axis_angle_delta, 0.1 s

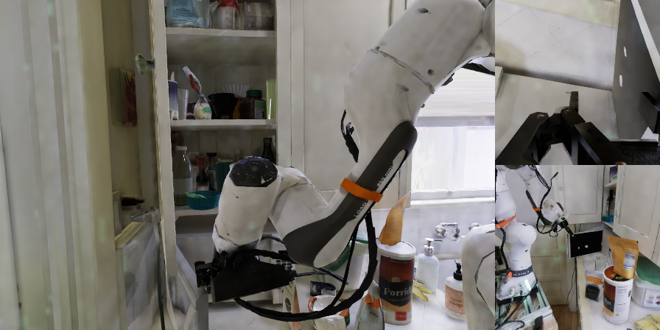R 440 209 251, 55 -11 -83, 22 98 1, 62. Camera -64 460 576, 84 -54 -8, -54 -84 -1

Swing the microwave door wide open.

position: 0.3 2.1 -0.2; rotation: -0.08 -0.14 0.99 3.0; gripper: 6.2
